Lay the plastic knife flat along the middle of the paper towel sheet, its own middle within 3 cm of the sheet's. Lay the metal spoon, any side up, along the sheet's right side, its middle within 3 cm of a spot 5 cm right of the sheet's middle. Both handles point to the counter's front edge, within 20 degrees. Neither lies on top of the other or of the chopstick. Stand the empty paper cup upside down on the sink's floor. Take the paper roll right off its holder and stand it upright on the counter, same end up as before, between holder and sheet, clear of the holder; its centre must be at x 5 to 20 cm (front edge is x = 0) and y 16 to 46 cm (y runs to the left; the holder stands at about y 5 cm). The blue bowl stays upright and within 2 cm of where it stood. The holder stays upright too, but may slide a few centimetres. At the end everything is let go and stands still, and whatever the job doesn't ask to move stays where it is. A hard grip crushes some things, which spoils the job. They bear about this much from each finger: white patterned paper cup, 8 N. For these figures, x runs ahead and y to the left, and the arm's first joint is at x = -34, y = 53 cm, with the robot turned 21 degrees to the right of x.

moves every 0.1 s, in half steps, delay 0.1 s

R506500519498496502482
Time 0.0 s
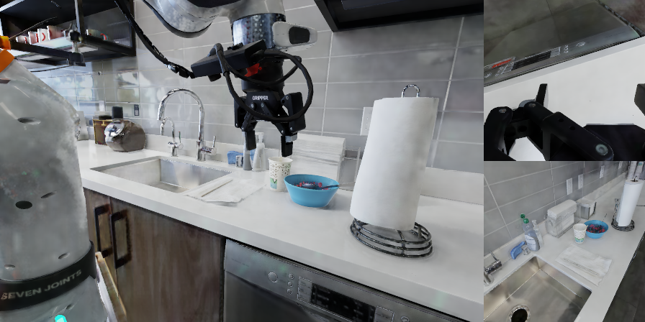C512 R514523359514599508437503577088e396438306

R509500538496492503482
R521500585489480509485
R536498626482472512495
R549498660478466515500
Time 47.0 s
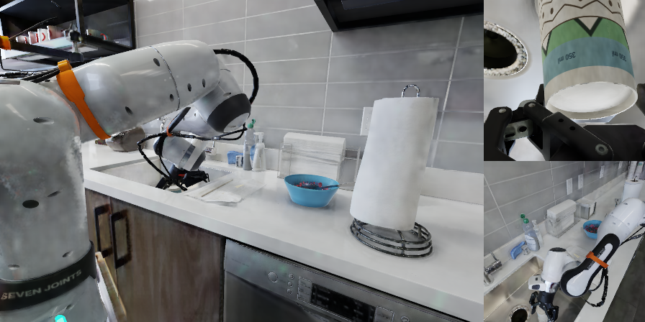C512 R417597502449582524457500410088e483490389

R504502503
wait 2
R504500501
R506500501
R506500501
R504498501
hold
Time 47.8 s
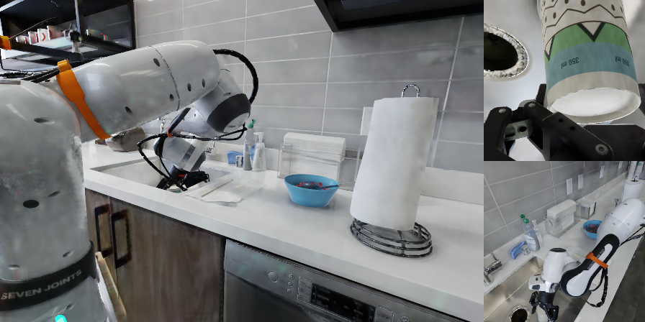C512 R418597502449583524457500410088e483489389

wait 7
R500480498497500496500
R500458498493500491500
R501408496489500478500
R501362494482502469500
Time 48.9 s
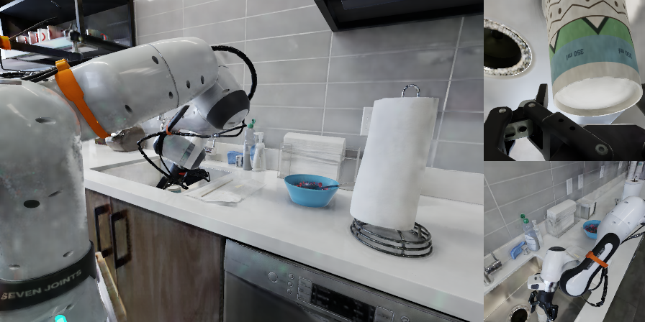C512 R418594503452585523458501409088e480484389

R514328486479502461500
R527312475476502456500
R565330454476504454500
R595352436476506456500
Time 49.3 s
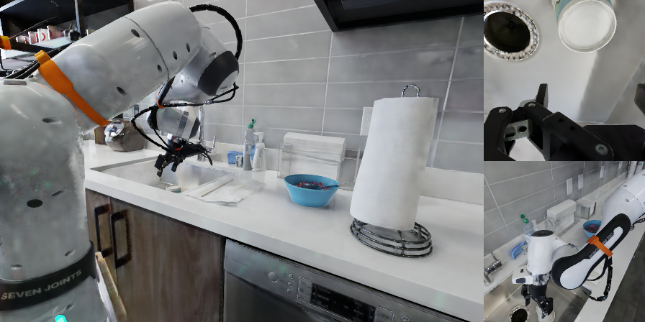C512 R421568502471594515459501409088e472466385

R624392418477506461500e447390428
R642424404478506467500e461408426
R651448397478504471500
R654462389479502473500
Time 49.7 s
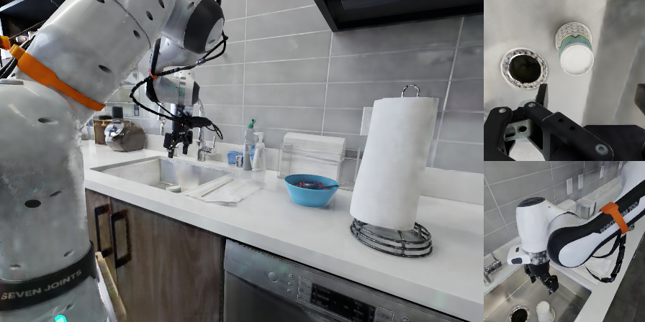C512 R441552493493600506456502410088e464451376

R650468387479500475500
R646470386479500475500
R646474388479498473462
R646476390481498473462
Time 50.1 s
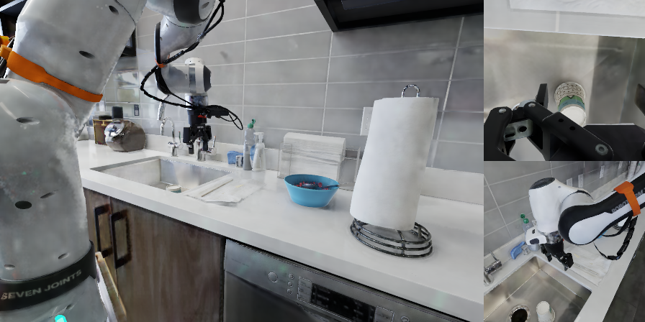C512 R466546479508600497454501411085e460443368

R649484393482496471465e462462455
R651488393482496471475e467468461
R653496395480496471484
R651500397480496471493
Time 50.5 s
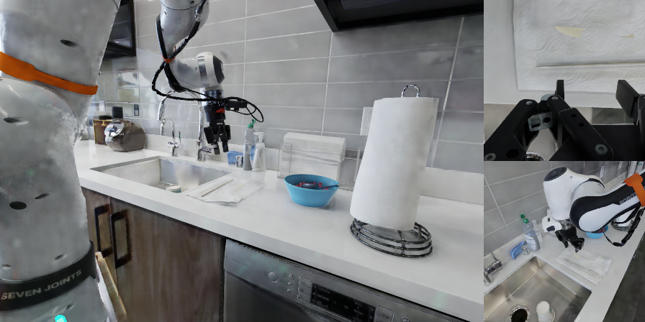C512 R494541464526596488453502412050e456438361

R651506399479496473500
R648512401479496475500
R648514403479496475500
R648516405479496475500
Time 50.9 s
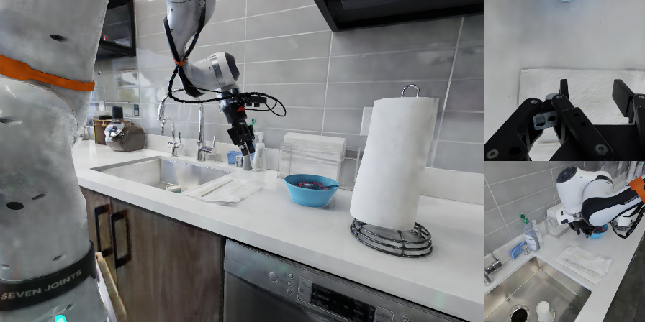C512 R516540452540590481452503412050e456437358

R646518406481496477500
R645520410482496482500
R645524414486494486500
R644532420489494492500
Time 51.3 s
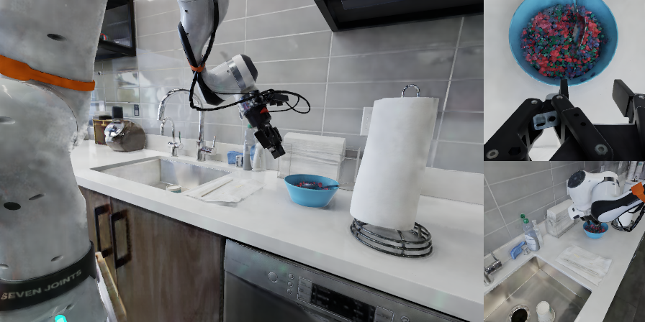C512 R541537438553580473452502413050e459437356

R645542424492494499500
R644550430496494503500e563528494
R632554445499492508500e567534499
R621554457501492510500
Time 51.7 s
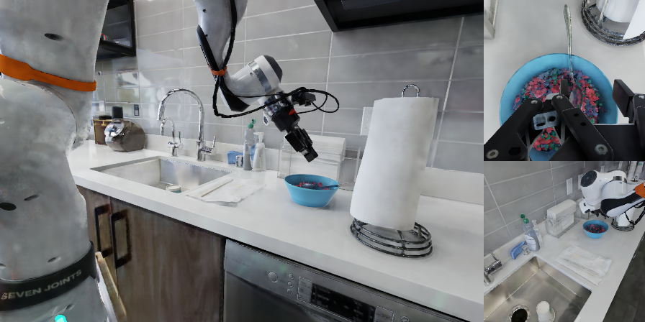C512 R563537424557577470451502413050e463438354

R587552479501492510500
R561552494501494510500
R533550508501494508500
R514548516501494508500
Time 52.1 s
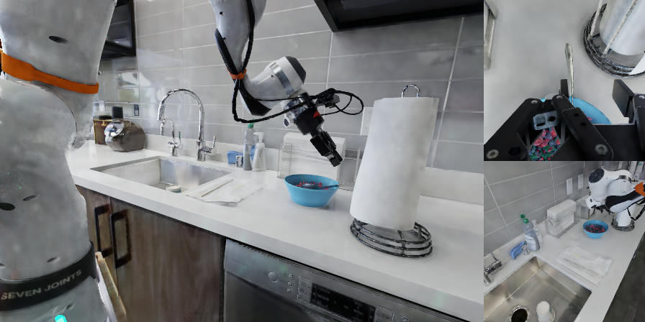C512 R575538418557577470451502413050e467440353

R506548517501492508500
R504546517499492508500
R502546514499494508500
R502546514501494510500
